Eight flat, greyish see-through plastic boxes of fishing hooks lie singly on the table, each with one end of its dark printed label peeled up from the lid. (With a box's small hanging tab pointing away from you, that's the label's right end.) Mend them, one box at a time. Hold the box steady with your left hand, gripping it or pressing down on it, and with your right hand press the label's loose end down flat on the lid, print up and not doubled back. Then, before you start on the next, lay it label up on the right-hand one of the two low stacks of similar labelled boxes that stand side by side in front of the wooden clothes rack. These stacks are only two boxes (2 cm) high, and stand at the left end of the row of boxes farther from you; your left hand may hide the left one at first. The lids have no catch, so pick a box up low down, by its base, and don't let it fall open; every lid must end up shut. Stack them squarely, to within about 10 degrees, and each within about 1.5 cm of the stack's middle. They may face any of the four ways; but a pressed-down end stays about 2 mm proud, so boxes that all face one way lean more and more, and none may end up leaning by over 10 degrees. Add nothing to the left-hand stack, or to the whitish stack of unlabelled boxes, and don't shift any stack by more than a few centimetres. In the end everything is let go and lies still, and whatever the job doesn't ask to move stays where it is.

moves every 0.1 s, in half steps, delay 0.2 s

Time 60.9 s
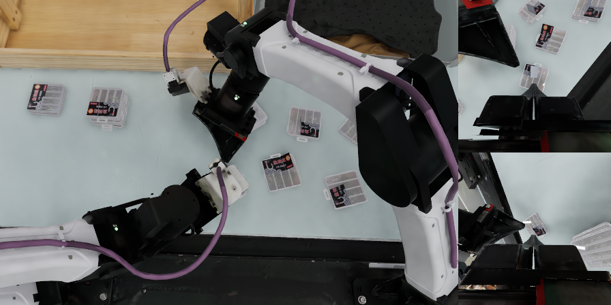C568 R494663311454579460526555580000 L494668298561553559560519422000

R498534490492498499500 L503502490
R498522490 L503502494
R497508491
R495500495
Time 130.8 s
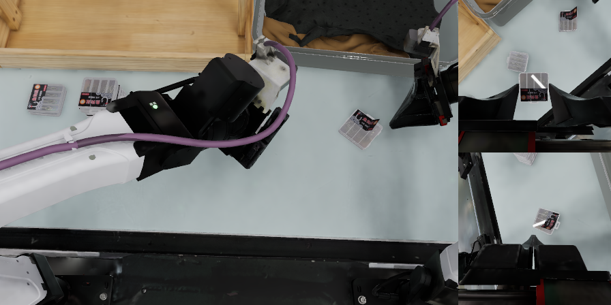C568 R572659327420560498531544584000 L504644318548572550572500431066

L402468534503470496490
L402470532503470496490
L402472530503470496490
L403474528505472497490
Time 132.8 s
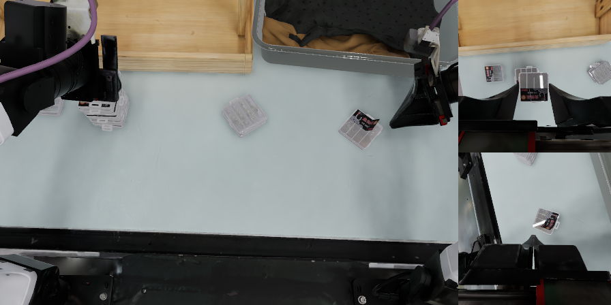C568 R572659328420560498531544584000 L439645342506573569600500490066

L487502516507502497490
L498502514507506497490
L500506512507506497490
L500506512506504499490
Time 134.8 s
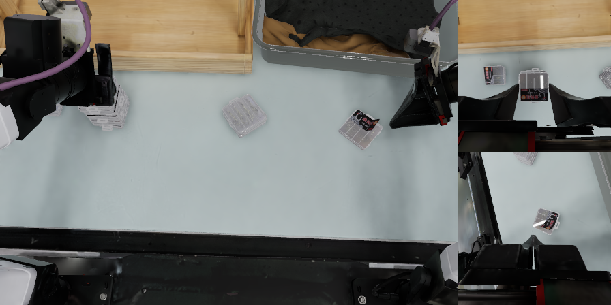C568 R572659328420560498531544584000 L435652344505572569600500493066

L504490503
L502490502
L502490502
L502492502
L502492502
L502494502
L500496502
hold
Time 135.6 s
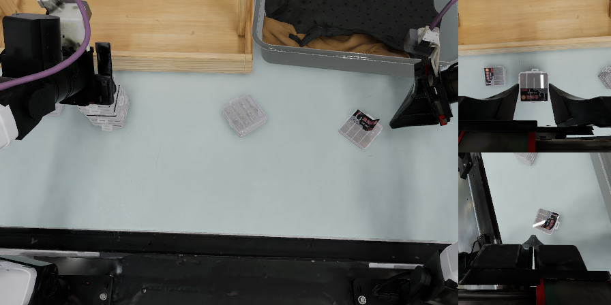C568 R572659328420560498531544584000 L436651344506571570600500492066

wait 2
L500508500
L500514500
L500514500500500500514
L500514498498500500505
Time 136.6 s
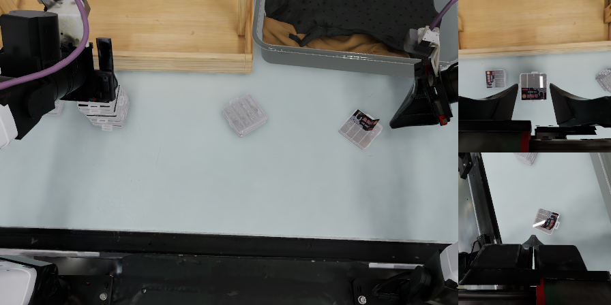C568 R572659328420560498531544584000 L436649346506569572600499492072

L498484490496500501511
L498454490500500500500
L500430490
L526442486500500500460
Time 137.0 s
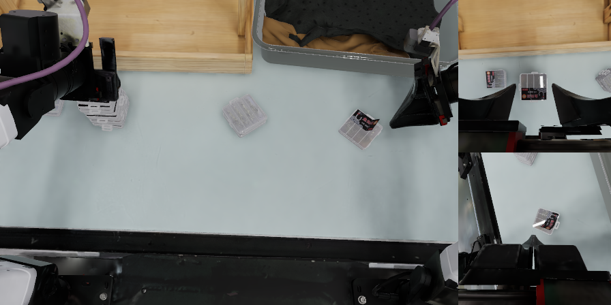C568 R572659328420560498531544584000 L436647346506568573600499492084

L552472477494500499460
L577512475492502499460
L590526479492504497460
L558524489494500497460
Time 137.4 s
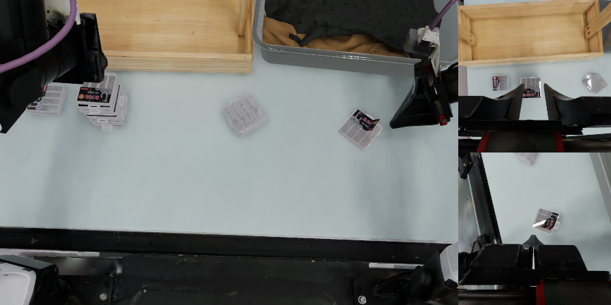C568 R572659328420560498531544584000 L440636347509563577599498489044

L555528494494498497475
L563534497494498497500
L555534498
L565528496496502497500
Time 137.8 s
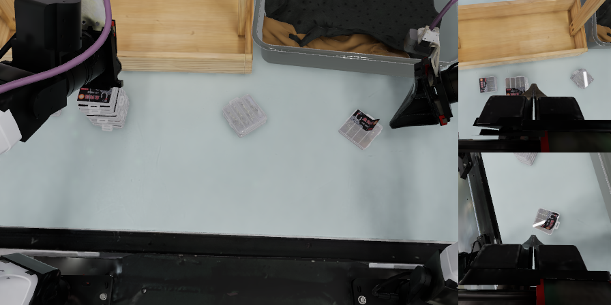C568 R572659328420560498531544584000 L452636345515562577599496484000

L565518498501500496500
L583516496503504496500
L596518494503506496500
L596518496503504494500
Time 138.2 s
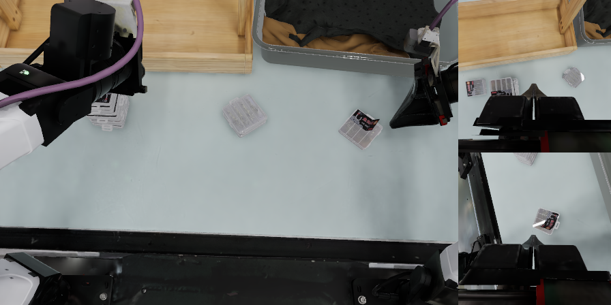C568 R572659328420560498531544584000 L464638343521562576597494478000

L591516498505502495500
L591516498505502495500
L591516498505502495500
L591518498505504495500
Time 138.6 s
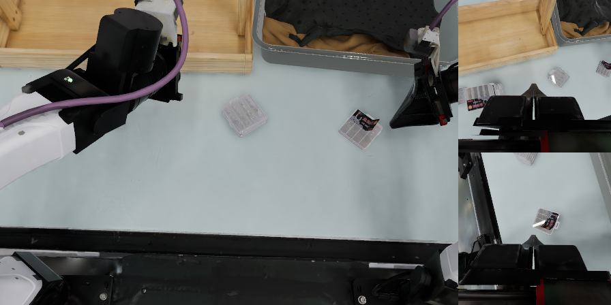C568 R572659328420560498531544584000 L477638342528559576595492471000

L591520498505504495500
L592520496505504495500
L594520496505504495500
L594522494505504495500
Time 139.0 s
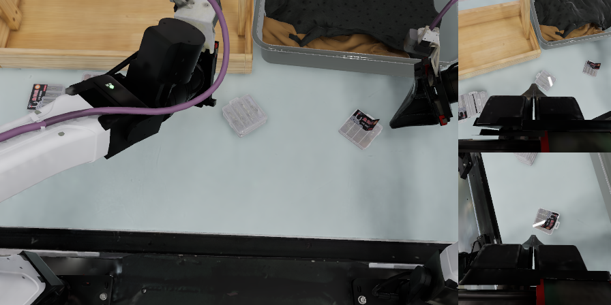C568 R572659328420560498531544584000 L494639341536555575593489464000

L594522494505504495500
L592526494505504497500
L592526494505504497500
L592528494505504497500
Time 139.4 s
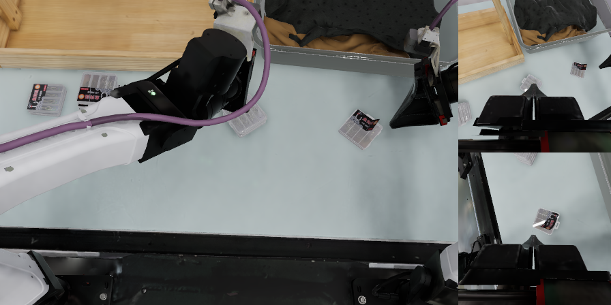C568 R572659328420560498531544584000 L506640339542552575590488458000

L592530492505504495500
L593532490507506495500
L593534490507506497500
R494490513502500500500 L595536490507506497500
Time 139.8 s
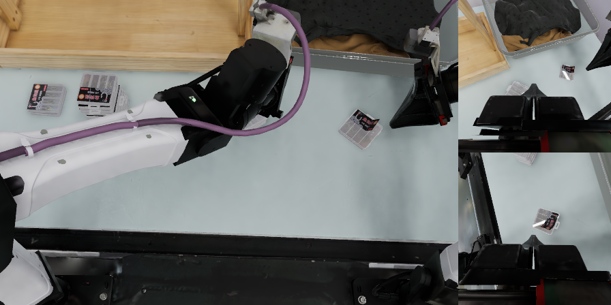C568 R572659328420560498531544584000 L523641338549547573587486452000

R486482528506500501500 L595536490507506497500
R476480537506500501500 L593540488506508499500
R466484535503502505500 L589544487508508499500
R457496532501500506500 L589550487508510501500
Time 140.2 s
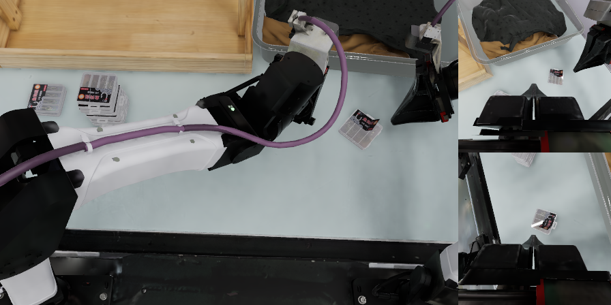C568 R573657331421561500533542585000 L537644337555543572583485446000

R454502534501500506500 L587554485510510501500
R458508538503502507500 L588562483508512501500
R462510539505502507500 L584568482508512501500
R471506532505502507500 L559558485506508501500
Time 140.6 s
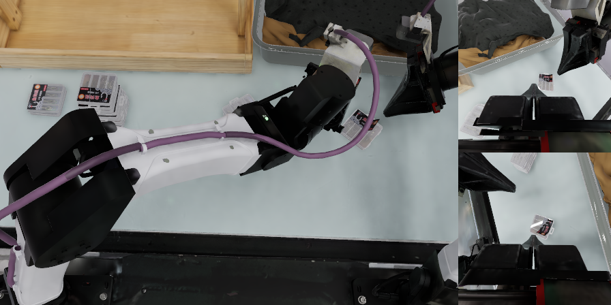C568 R568658334421561499532543584000 L551648336560539570579485440000

R474514522503502507500 L545564484504508501500
R476518513501502506500 L533566485502506502500
R474522508501500506500 L532564487502506500500
R475524502499500506500 L523568483499504504500
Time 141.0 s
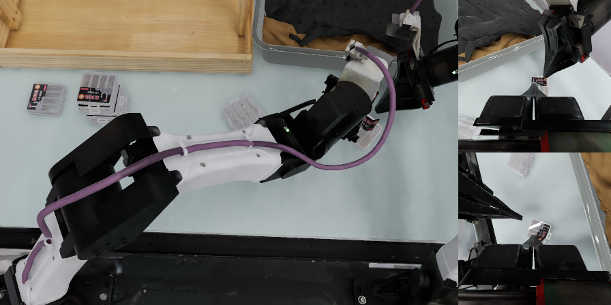C568 R566660336421561499532544584000 L557654335563536569577486437000

R476526498499500506500 L513568480499504506500
R478524497499500506500 L507560479499504506500
R480522499501500506500 L505556481499504508500
R482516499501498506500 L501558480497504508500
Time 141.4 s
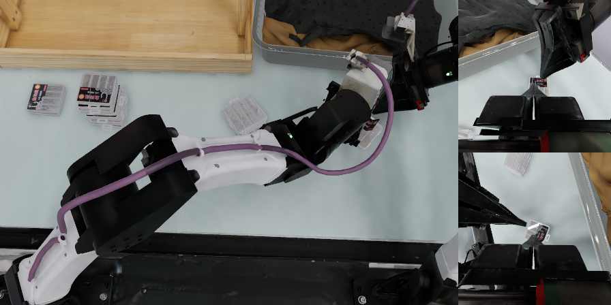C568 R565663336421561499533544583000 L560658335564535569576486437000

R484514500501498506500 L497566479494502511500
R486512498 L493570481492502511500
R490512499501498504500 L489574480492500513500
R492512499504498503500 L485578481492500513500
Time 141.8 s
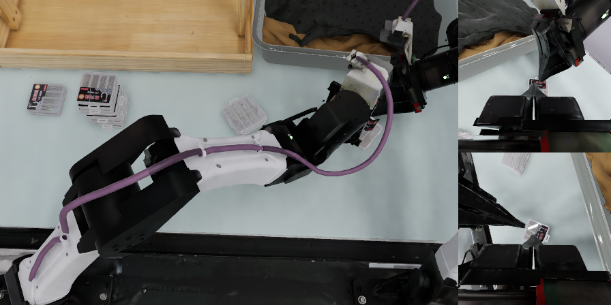C568 R565664336421561499533545583000 L560658336564533569576486436000

R490512499 L485576481492500513500
R490510499 L485576481492500513500
R488508498 L487574482492500513500
R488508498 L487572482492500511500
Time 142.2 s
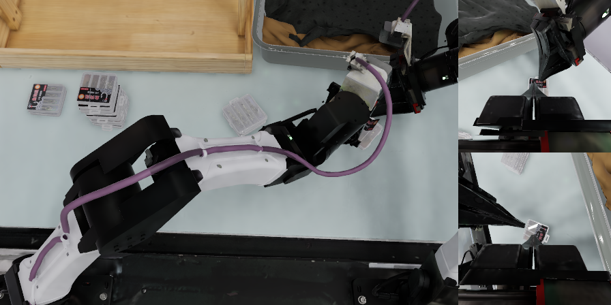C568 R565665336421561499533544583000 L560659336564534569576486436000

R488508498 L487572482492500511500
R490506499 L488564484492500511500
R492502501 L494540487495500507500
R494498501 L501510492
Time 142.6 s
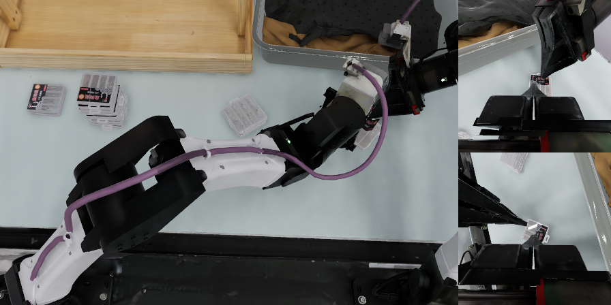C568 R565666336421561499533544583000 L559665335563537568576487436000

R494498501 L503494494
R496498499 L503492496
L500492500
L500492502
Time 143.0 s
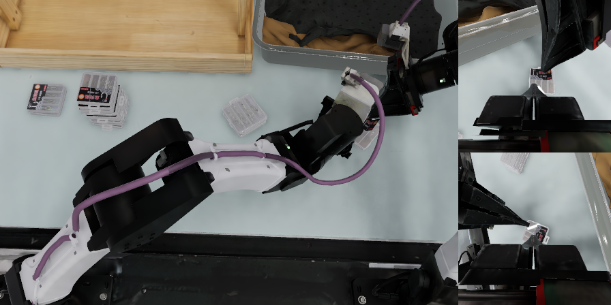C568 R564666336420560499532543584000 L558669333563540567576488436000

L500492502
L500494502
L500494502
L500492502
L500494502
L500494502
L500494502
L500494500
R498502500 L502504498
R498506500 L505516497
R498508500 L497528493500500502500
R498510500 L488538488497500504500
R500512502 L484548485497500508500
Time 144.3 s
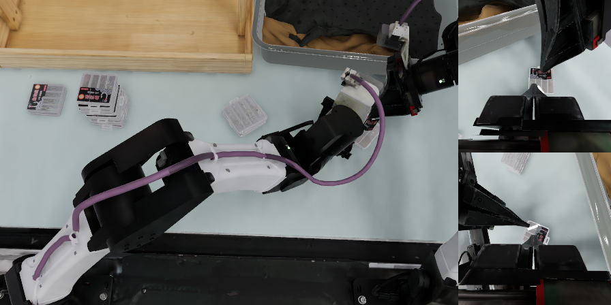C568 R564666336420560499532544584000 L558669333563540567576488436000

R500514502 L484554485495502509500
R499516504 L486556486494502511500
R499518504 L482566485494502513500
R499518504 L478578483491502517500
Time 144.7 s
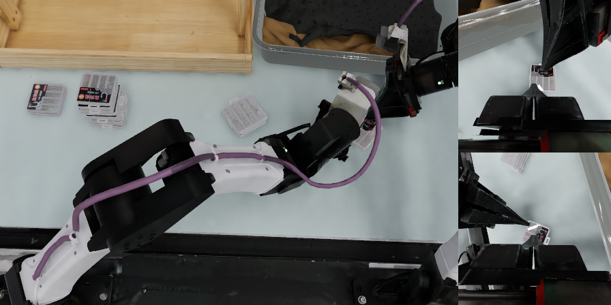C568 R564667336420560499532544584000 L557671332562541567576488436000

R500516502 L475588480491502521500
R509510491496500499500 L471596479489502523500
R521506481 L469604479488502525500
R528504476 L471598479488502525500
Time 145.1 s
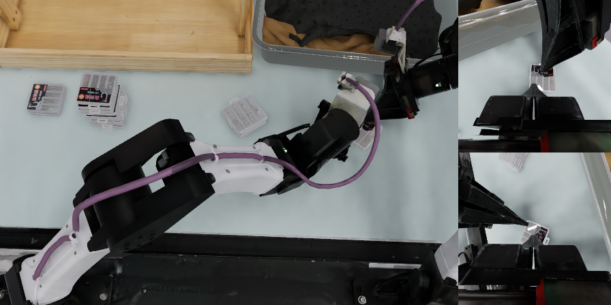C568 R564669336420560499531544584000 L557671332563540567576488436000

R533504471494498497500 L473594480489502523500
R538514477494500497500 L474586482491502521500
R535524483497500495500 L478576483491502519500
R533534485495498491500 L480568485494500515500
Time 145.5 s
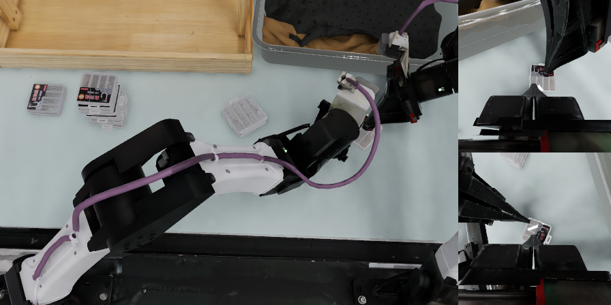C568 R565669334419559498530544585000 L557671332563540567576488436000

R531542484496496487500 L484560487494500513500
R534546487496494483500 L486552488494500511500
R539550486497492479500 L490544488497502510500
R531516495500496484500 L491540491497502508500
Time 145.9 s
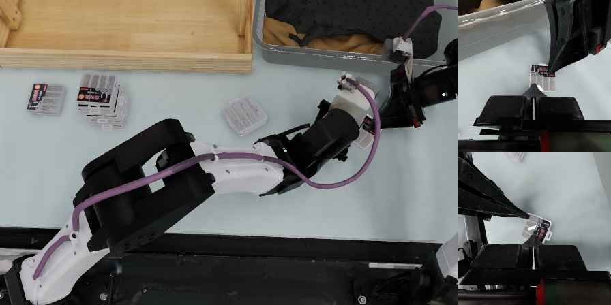C568 R567672332419559497530545584000 L557671332563540567576488436000

R526486502502498488500 L493534491497500506500
R519456507505502495500 L495528491
R529434494514510488500 L506488499500500498500
R535410483523520483500 L518446505503500492500
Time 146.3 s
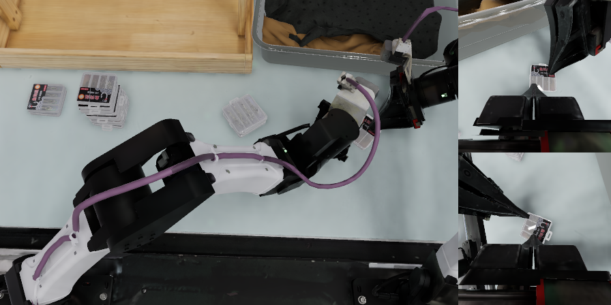C568 R567672332419559497529545584000 L557671332563540567576488436000

R543406472530528478500 L521418507505500491500
R547420473532532476500 L525390508506500489500
R545450481526530478500 L525374508508500485500
R548466475524534477500 L530420504504504499540
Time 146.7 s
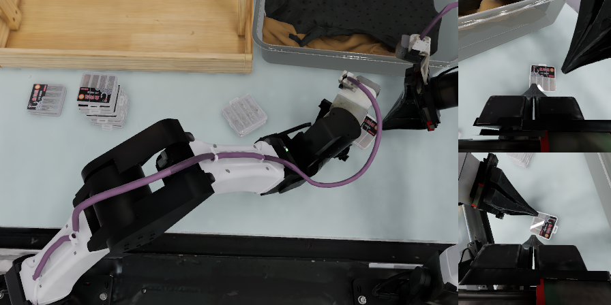C568 R570659327423562511539533586000 L558669333562541567576488436000

R555468470528538476500 L531480499498506514540
R561460461532542473500 L535516493491510533540
R568452462537544471500 L536540487487512547540
R566464461534540473500 L526570486486512551540
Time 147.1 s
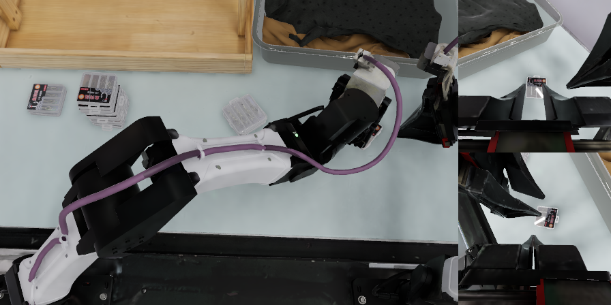C568 R573654320429565527552523583000 L562656334564538567576486436040

R563480459528532476500 L509586483487512549533
R551494471519522481500 L492586483488510541511
R538508490510514485500 L488586486491508531505
R528518504504506488500 L491576491495506519500
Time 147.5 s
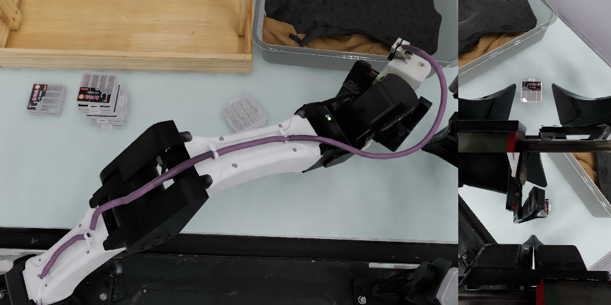C568 R580648311443564551568503573000 L568659334559552562574496433087

R523524508501504492500 L497566493498506512500
R525522510501504492500 L499560496501504508500
R525520510501504492500 L499558496501504506500
R523516510503504490500 L501560496501504506500
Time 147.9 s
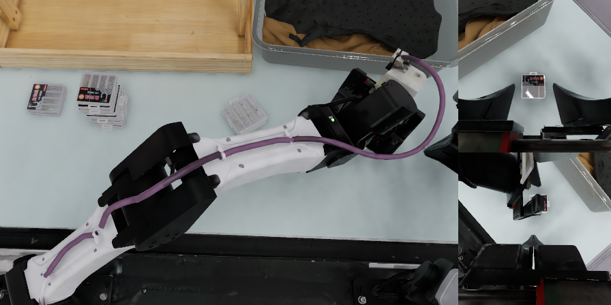C568 R581651311443564552569502573000 L566665333556557560574498433087

R523512510503506490500 L503560496501504506500
R523510508503506490500 L505554497501504504500
R521506507501506492500 L500550502501502504500
R517502509501506494500 L497546508501500504500
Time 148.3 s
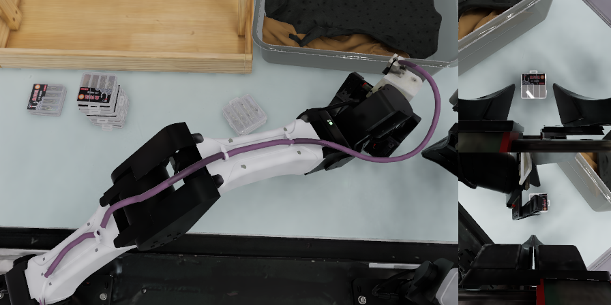C568 R581653311443564552569502573000 L566668333556557560574499433087

R517502507501506496500 L497542508
R517502507501506496500 L497542508
R517502507501506496500 L497542506
R517502507501506494500 L497540506
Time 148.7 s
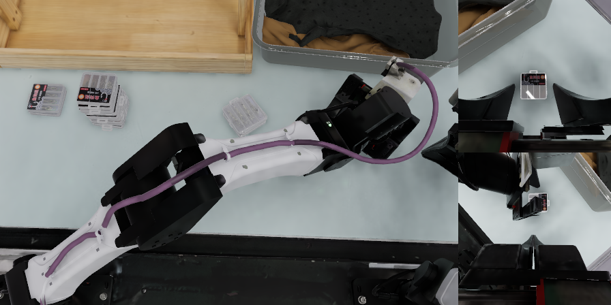C568 R581653311443564552569502573000 L566668333556557560574499433087

R517500507501506494500 L497540506
R517502507501506494500 L497542506
R515502506501506496500 L495538505
R514502504501504496500 L495524503
R510502501 L498506502
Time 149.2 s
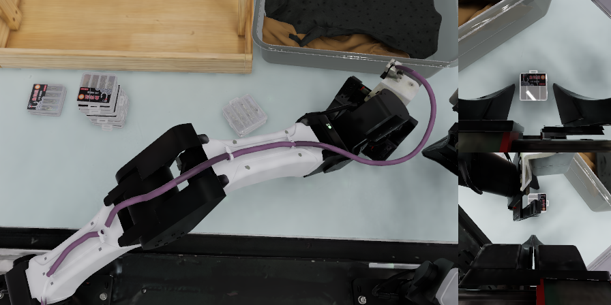C568 R582653312444564553569501572000 L566672333556557560574499432087

R506502501
hold
hold
hold
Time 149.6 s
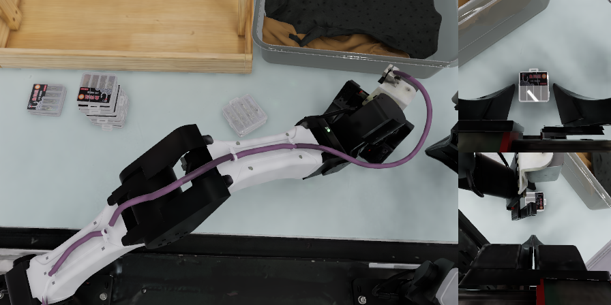C568 R583653312446565554570499571000 L566674333555558560573500432087

hold
hold
L500492500500498498466
L500488500500498498466
L500482500500498498475
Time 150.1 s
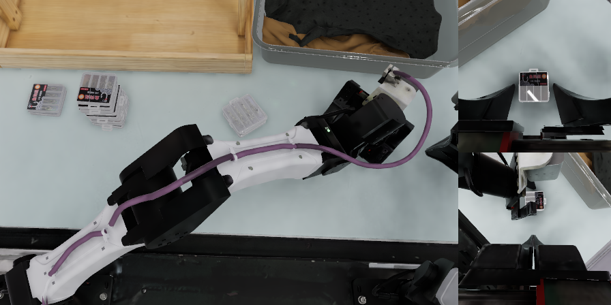C568 R583653312446565554570500571000 L566674333556558560573500432079

L500474500500498498488
L502434502501498494488
L505396505503498492488
L497352508504496488490
L499354506504496488490
